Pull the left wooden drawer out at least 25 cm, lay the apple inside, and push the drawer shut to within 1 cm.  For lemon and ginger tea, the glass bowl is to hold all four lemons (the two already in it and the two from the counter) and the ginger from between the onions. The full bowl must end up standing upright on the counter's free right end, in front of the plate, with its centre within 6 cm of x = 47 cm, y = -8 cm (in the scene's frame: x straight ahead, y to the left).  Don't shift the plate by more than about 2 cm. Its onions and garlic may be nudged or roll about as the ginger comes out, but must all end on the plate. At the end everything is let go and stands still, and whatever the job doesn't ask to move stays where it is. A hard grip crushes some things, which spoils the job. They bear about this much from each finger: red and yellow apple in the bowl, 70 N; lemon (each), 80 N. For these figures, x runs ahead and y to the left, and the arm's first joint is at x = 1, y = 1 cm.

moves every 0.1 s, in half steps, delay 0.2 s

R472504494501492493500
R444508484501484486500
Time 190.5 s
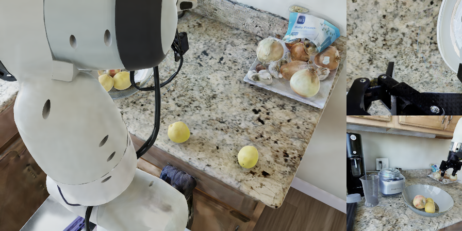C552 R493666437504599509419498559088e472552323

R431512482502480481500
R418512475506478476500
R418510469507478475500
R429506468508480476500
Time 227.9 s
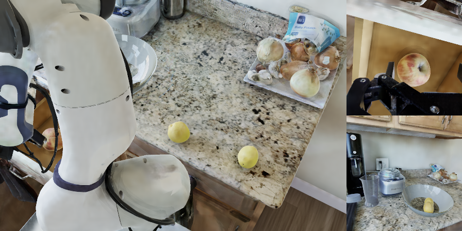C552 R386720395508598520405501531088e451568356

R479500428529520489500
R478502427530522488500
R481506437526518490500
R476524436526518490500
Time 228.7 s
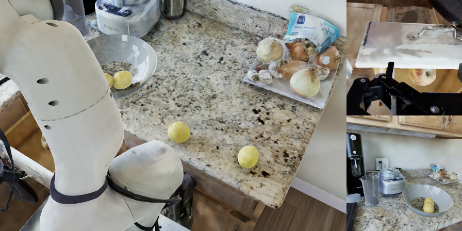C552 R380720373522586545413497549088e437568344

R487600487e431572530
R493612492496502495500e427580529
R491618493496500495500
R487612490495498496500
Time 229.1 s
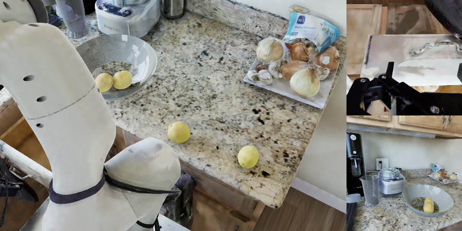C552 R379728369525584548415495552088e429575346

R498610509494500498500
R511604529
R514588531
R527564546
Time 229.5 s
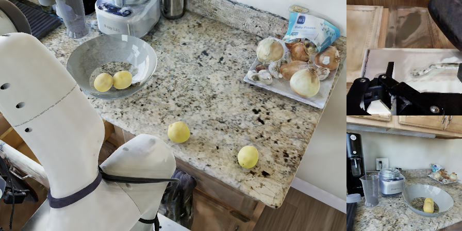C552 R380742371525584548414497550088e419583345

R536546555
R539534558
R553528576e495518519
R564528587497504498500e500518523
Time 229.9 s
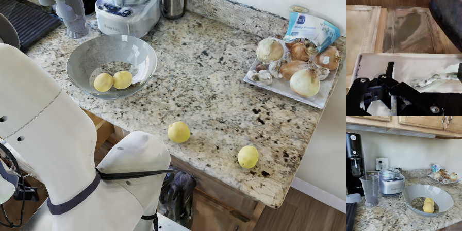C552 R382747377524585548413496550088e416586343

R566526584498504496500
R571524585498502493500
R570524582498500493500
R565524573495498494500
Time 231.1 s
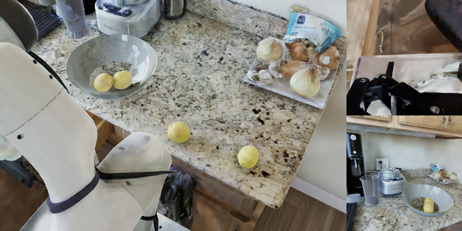C552 R401747409524585548416494553088e420587351

R568530583495496491500
R566530579495496491500
R559530571495496491500
R550532559495494494500
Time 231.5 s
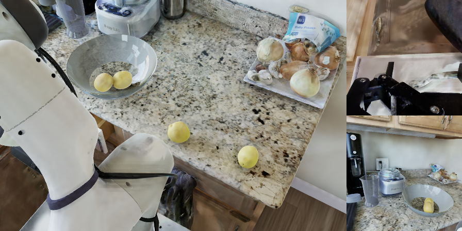C552 R407746420524585548416494554088e422588355

R543534546495494494500
R537534537495494494500
R534534531495494494500
R532534527492494494500
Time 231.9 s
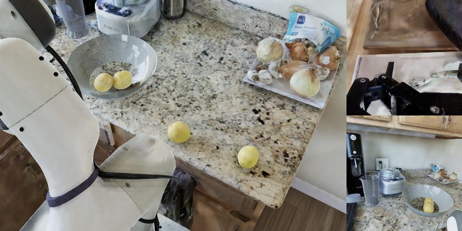C552 R413746428525584548416494554088e424590359

R532534527492494494500
R532534527492494494500e496534525
R532534530495496494500e494534524
R532534530495496494500
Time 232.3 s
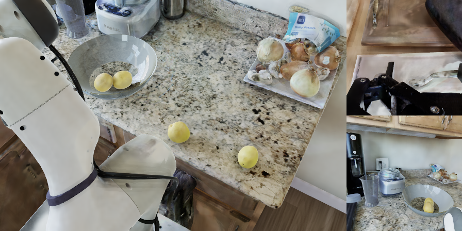C552 R414746430524584548416494554088e424590360

R528534522496496492500
R525534517495494494500
R521534512493494492500
R519534507493494492500
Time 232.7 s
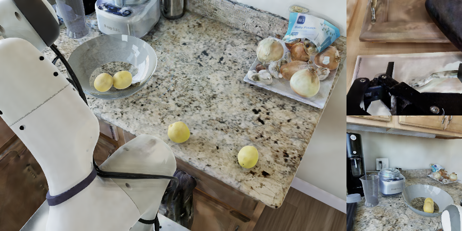C552 R416746433524584548416494554088e425591361

R519534507493494492500
R519534507495496494500
R519532507495498494500
R517526508
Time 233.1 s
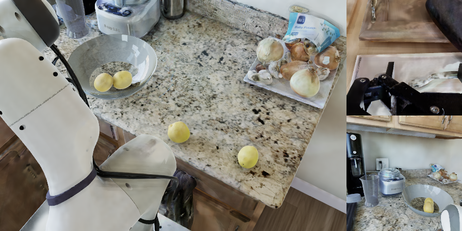C552 R416747433524585547415495552088e424592361

R513514510
R502502507
R498492503
R494490501
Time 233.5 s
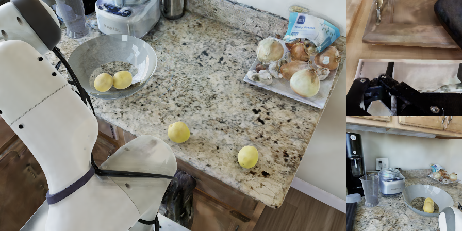C552 R419752433526585546415499552088e424595363

R494488501
R494488501
R497490500
R497490500
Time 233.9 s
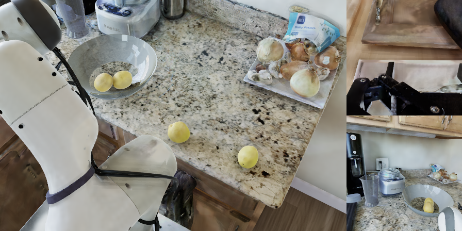C552 R418752434526585546415499552088e424596363

R500490500
R503492500
R504492498
R506494499
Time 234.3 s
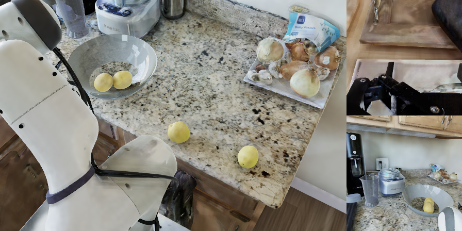C552 R417751434526585546415498552088e424595363

R507494498
R507496498
R507496501
R507498501
R507498501
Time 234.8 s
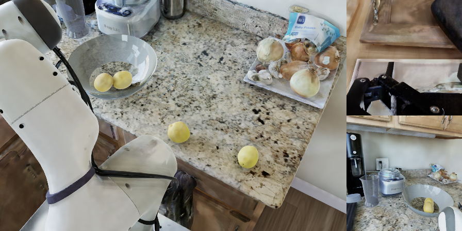C552 R417751434526585546415498552088e424595363

R506498502
R506500502
R506500502
R506500502
R493486479
R479472456
R470464441
R458436430498498503500
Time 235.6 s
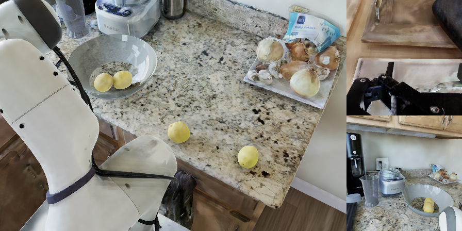C552 R418750433526585546415498552088e424594362

R451418419494496505500
R457398424487494507500
R469382433484492508500
R479372446481490508500
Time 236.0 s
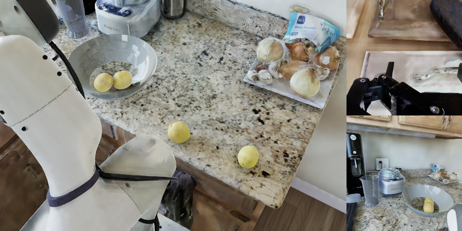C552 R415740428527584547415498553088e427585357

R484368452480490510500
R486368456479488511500
R486370459479488511500
R488370460480488513500
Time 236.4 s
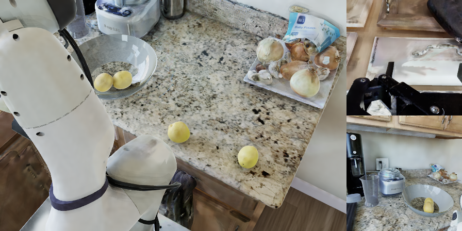C552 R414719424524588541414500552088e441568348

R488370460481486511500
R503376460483486512500
R516380459482486514500
R543398460482486514500
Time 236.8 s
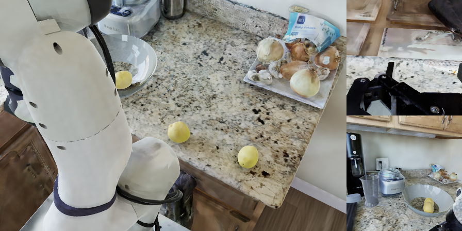C552 R417702421521592534413502550088e455558339

R563412461482486514500
R571438464485486513500
R572458469489488514500
R560474475492490514500
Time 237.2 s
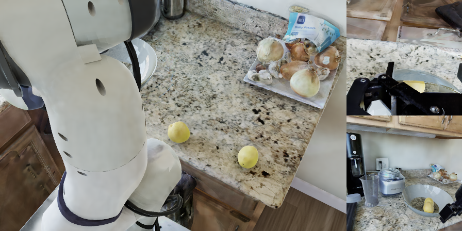C552 R427687416517595525411504546088e469552325

R556482480493490512500
R558486484493490512500
R553486490494492511500e532502459
R558484494494492511500e530502458
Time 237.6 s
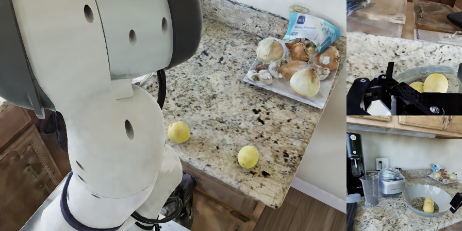C552 R441683411513597519410504543088e480551316

R562484495494492511500
R557484498497492510500
R561482499497494510500
R566482500497494510500
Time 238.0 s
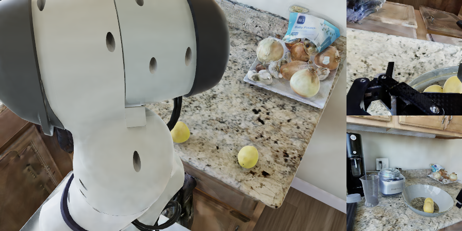C552 R453683407510599513409504540088e486552309

R563482503497494510500
R566480506497494510500
R569480505497494510500
R565480507498494509500
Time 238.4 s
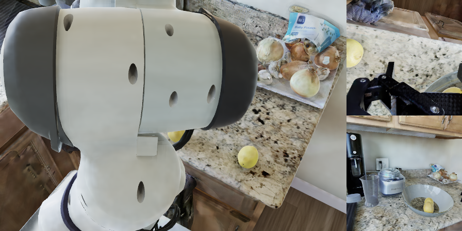C552 R465682403508599508408504538088e491553303

R569480508498494509500
R577480509498496509500
R574482512499496507500
R579484513499496507500
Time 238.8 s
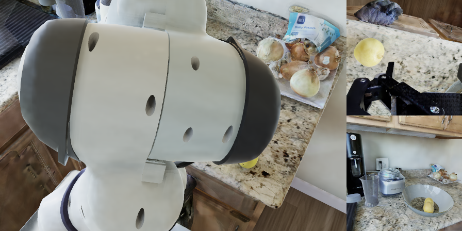C552 R477681400504600503407503536088e495555298

R582486515499496504500
R581486517500496503500
R563486526
R556490528
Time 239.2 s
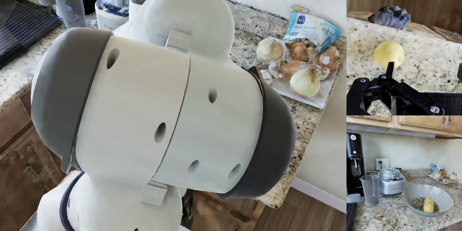C552 R488681396500600498406500534088e497556294

R552494528505498496500
R550498526506500495500
R550498526506500495500
R546498528506500495500
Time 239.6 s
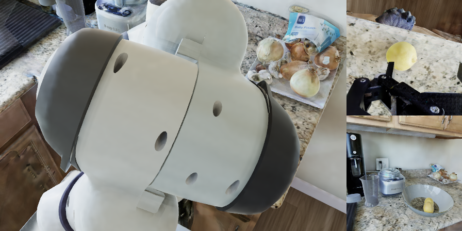C552 R494682394498600497406499533088e498557292

R541498529506500495500
R540498531508500493500
R540498531508500493500
R540500531508500493500
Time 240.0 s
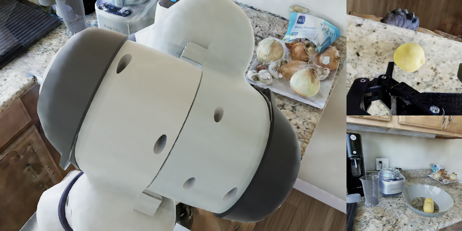C552 R498683392497600496406499533088e498557291

R537500531509500495500
R532498534509500495500
R526496535509500495500
R523496538509500495500
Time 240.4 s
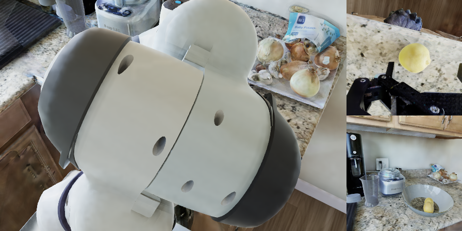C552 R501684391497600496406499533088e498557291

R523494538509500495500
R522494540509500495500
R520494536508500493500
R518496529505500494500
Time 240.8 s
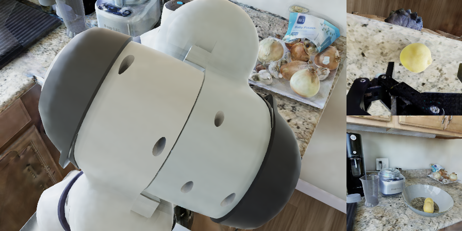C552 R501684392497600497406498533088e498557291

R511498519
R504500511
R499500504
R496500502
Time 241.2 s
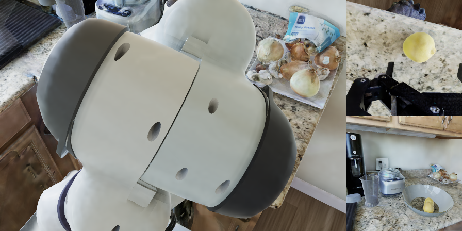C552 R504683396500600500406500533088e498556293

R493498499
R493498499
R494498501
R496498499
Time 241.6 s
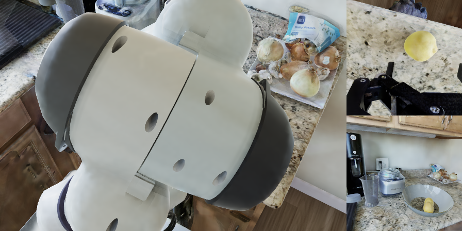C552 R504683396501600500406501533088e497556294

R497498498
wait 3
R497520498
R495540496
R494562495
R495578494
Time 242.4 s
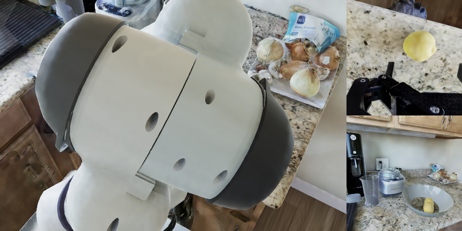C552 R504684396501600500405500532088e497556295

R499584494
R501584496
R504562498
R506558499
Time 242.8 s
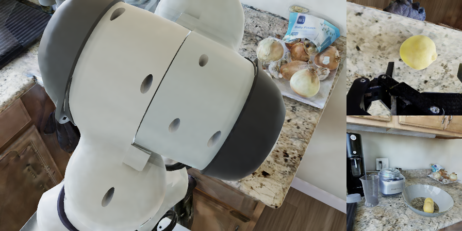C552 R502692396500600501405499533088e496554302

R506552499
R506552499
R508542496
R508538496
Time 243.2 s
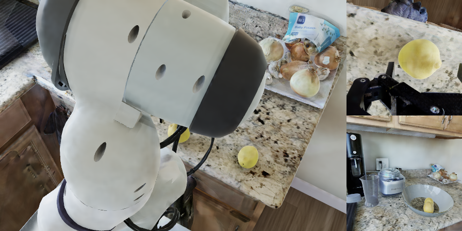C552 R502699396500600500406500533088e493553312

R510534497
R508532496
R508530496
R508530496
